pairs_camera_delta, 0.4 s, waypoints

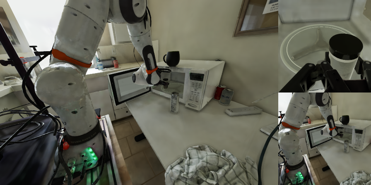R 247 -85 890, 83 5 55, 51 31 -80, 44. Camera 468, -9 -91 -42

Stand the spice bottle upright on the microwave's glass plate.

position x=+18 y=+3 z=+29 rotation rx=+0.3 ry=-0.3 rz=-0.2 grip=-40
